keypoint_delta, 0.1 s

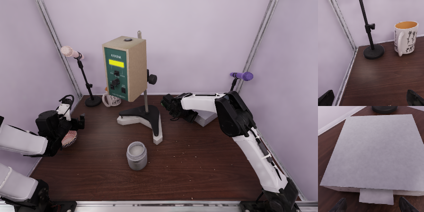R 186 576 639, 58 58 58, 68 5 -73, 67. L -427 499 545, -11 22 97, 98 21 6, 94. Camera 641, 0 63 77, 100 0 0

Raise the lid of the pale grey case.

R503509503506502493500497500 L500500500
